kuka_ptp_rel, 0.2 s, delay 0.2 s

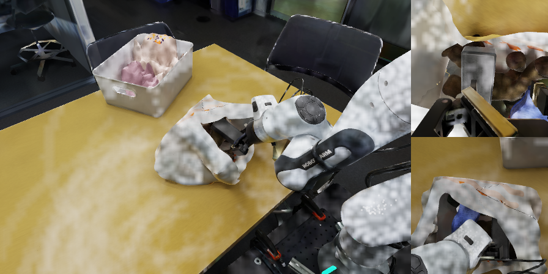R joints -13 -22 21 -174 -12 191 -8, 437 64 100, 60 2 -80, -40 87 -28, 67. Camera -21 495 746, 59 -38 -71, -55 -84 0

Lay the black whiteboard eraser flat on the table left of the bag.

PTP_REL {A1 -0.28, A2 -0.04, A3 0.28, A4 0.06, A5 -0.40, A6 -0.02, A7 0.48}
GRIP(67.3)
